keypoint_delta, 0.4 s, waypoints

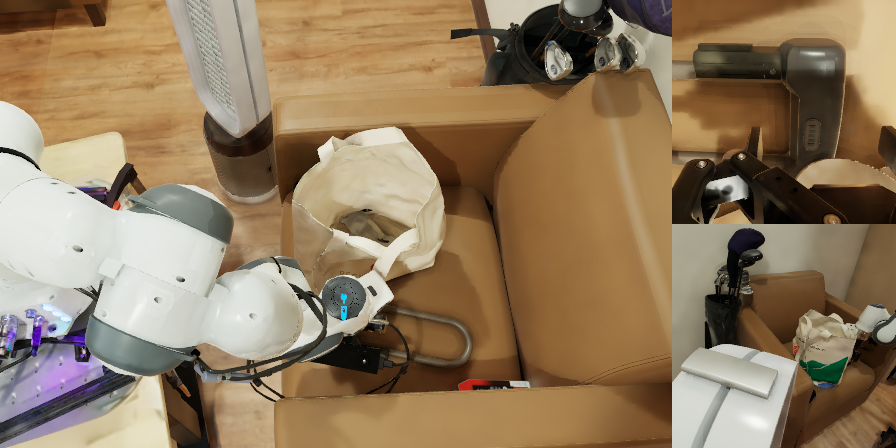R 14 1277 430, 4 98 20, -98 0 20, 84. Camera 1112, -1 89 46, 100 1 0

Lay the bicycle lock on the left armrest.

R506533510507497504498499503
